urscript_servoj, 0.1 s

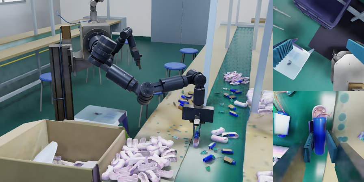R joints 147 -61 56 50 44 -97 -57, 541 -613 54, 1 0 -100, -88 48 -1, 20. L joints -107 -76 116 -134 -16 129 -36, 463 435 153, 28 2 -96, 1 -100 -2, 91. Torso joints 567. Base. Camera -109 -2015 852, 21 92 -34, 98 -22 0
servoj([2.5736, -1.0610, 0.9734, 0.8803, 0.7685, -1.6868, -1.0009]) # right
rq_move(199) # right
servoj([-1.8758, -1.3256, 2.0165, -2.3432, -0.2771, 2.2481, -0.6269]) # left
rq_move(2) # left
set_torso([0.567])
set_base([0.000, 0.000, 0.0000])

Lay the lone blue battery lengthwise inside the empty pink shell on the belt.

servoj([2.5682, -1.0644, 0.9752, 0.8746, 0.7662, -1.6781, -1.0009]) # right
rq_move(213) # right
set_base([0.000, 0.000, 0.0003])
